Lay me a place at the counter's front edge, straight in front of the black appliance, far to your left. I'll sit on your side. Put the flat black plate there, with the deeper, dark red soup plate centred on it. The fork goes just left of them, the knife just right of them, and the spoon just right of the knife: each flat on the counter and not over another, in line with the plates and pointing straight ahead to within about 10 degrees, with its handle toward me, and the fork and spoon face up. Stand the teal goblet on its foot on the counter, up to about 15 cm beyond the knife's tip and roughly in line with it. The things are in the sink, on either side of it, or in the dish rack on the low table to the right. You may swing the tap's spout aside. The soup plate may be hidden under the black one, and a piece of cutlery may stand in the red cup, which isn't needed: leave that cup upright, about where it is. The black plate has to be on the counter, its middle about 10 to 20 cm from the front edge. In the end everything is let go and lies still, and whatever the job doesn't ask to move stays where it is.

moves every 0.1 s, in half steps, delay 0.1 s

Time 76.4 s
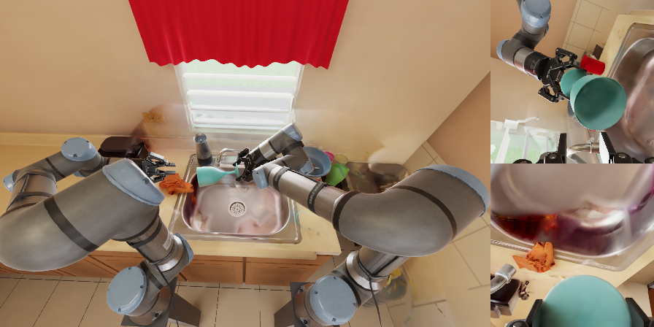C549 R488674387427568493521512403078 L431656379596522519485593466034

R481496512502496511490 L516486503500496492500
R492498507 L508494502
R497498505 L504496501
R499498504
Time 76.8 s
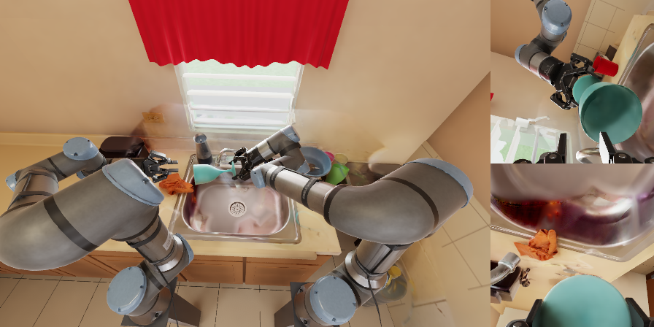C549 R484674389423563492522514404078 L433654380596517521491593466034

hold
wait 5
L512504503
L526506504
L555510510498500502500
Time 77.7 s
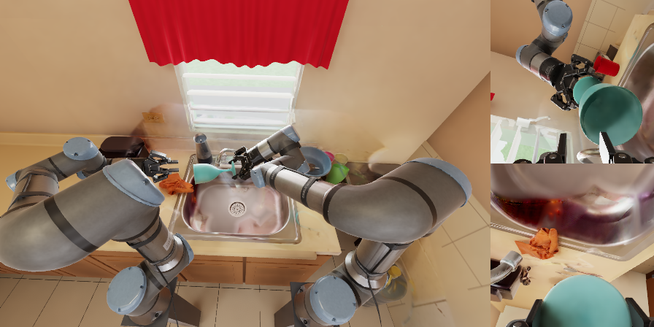C549 R484673389422563492522515404078 L434653380596517521491594466034

L581514514
L592516518
L598518520
L582516516
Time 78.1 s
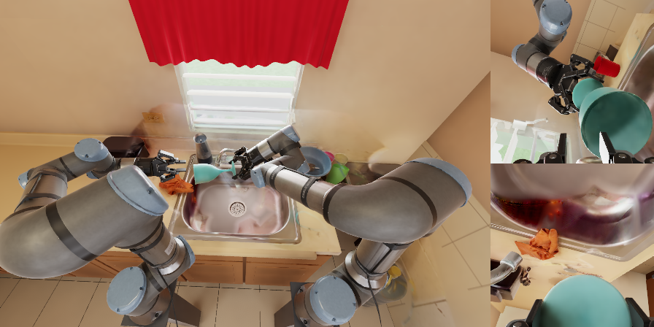C549 R484674389423563492522515404078 L442655382596518521490593465034

L569512513
L547508508500500500466
L529506506500500500466
L516504503500500500466
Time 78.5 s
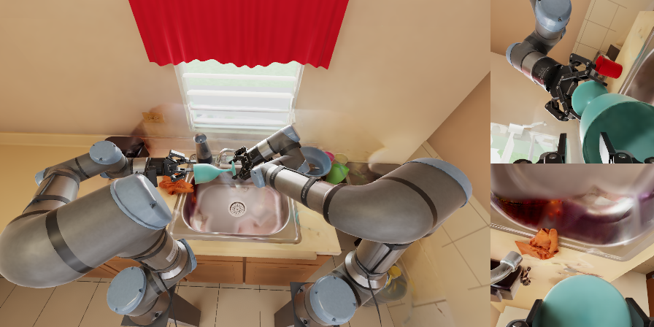C549 R484673389422563492522515404078 L451656383596518521490593465034

L508502502
L504500501500500500476
L502500500500500500492
L502500500500500500495
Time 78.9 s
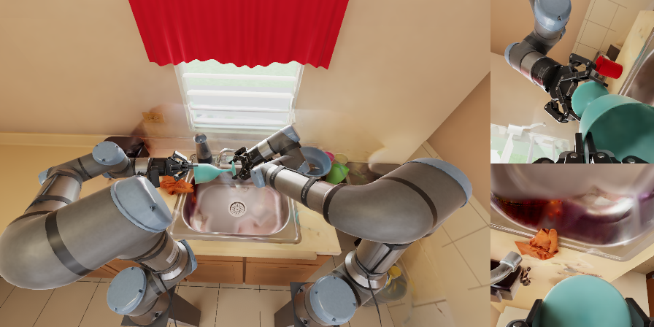C549 R484674389423563492522515404078 L452657384596518521490593465006

L502500500500500500495
R500498500500500500514 L500500500500500500495
R500498500500500500510
R500498500500500500510
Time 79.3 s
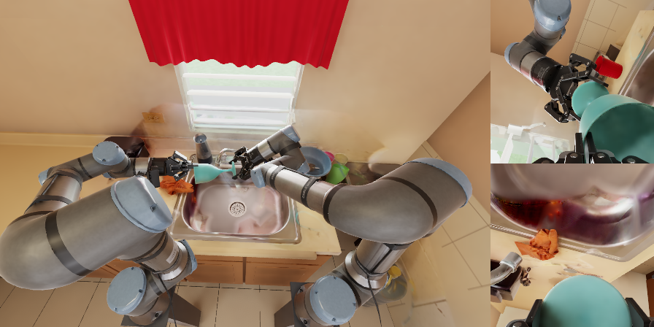C549 R484674389423563492522515404078 L452657384596518521490593465006

R500498500500500500510
R510490500500500500510
R520482502
R546462506
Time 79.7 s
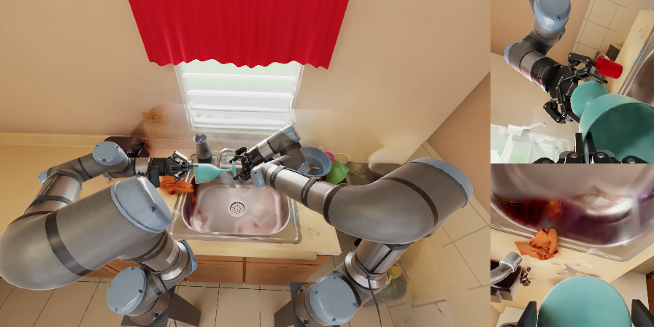C549 R485673389423563492522515404087 L452657384596518521490593465006

R568442509
R582432510
R588426509
R576436509
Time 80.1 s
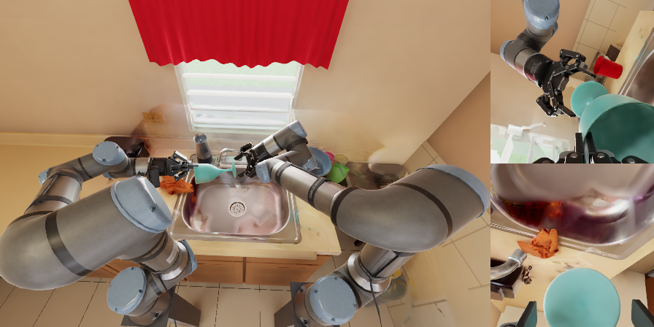C549 R493667390423563492522514404087 L452657384596518521490593465006

R564446508
R542464505
R526476504
R514486503
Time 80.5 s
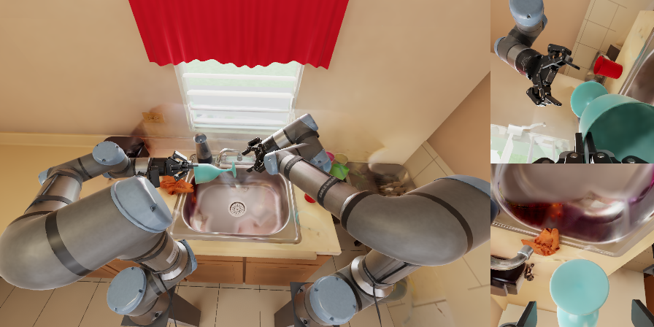C549 R499661391423563492522514404087 L452657384596518521490593465006

R508492502
R503496503
R503498503
hold
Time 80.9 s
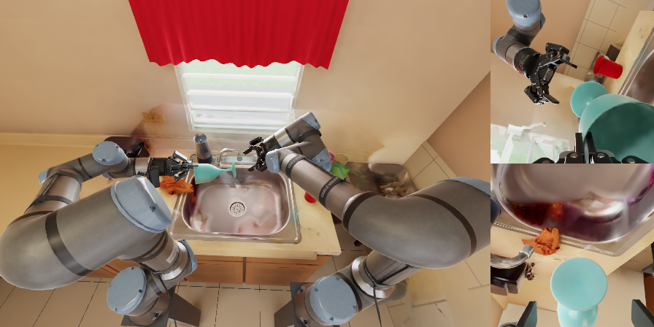C549 R500660391423563492522514404087 L452657384596518521490593465006

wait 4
L487504505500502508495
L472508508499504514495
L435518518500510535495
L400526527501514551495
L358536538502520574495
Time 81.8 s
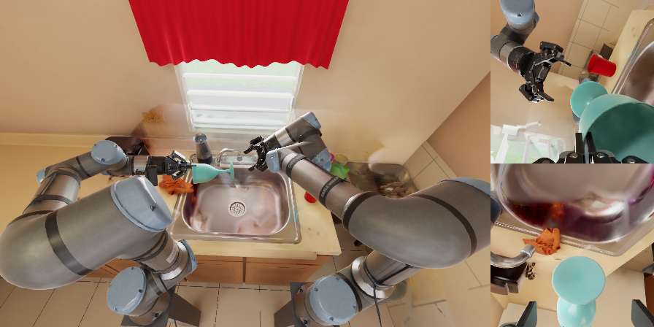C549 R501660391423563492522515404087 L449658384595524519484592465006

L326544546502524591495
L302548553502526601495
L287550555503526607495
L280550560502528611495
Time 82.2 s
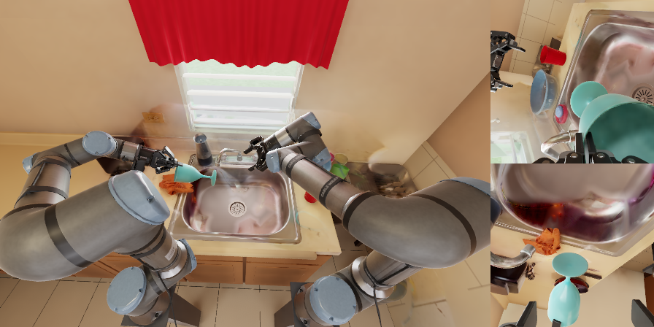C549 R501660391423563492522515404087 L431663389583555510450581470006

L277550561502528611495
L276548561502528613495
L275546563504528613495
L279546562504528611495
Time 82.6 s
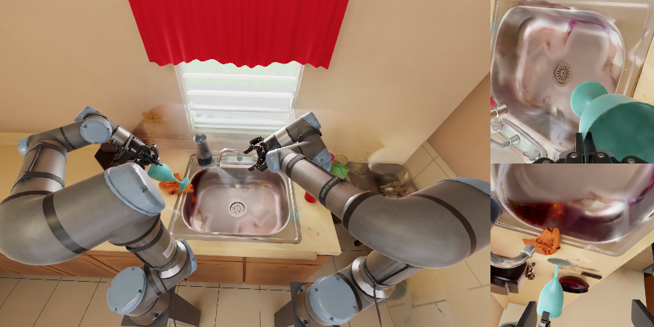C549 R501660391423563492522515404087 L404670396551586502416550479006

L284546561504528610495
L315560551504524593495
L345576544503520579495
L395584530500514553495
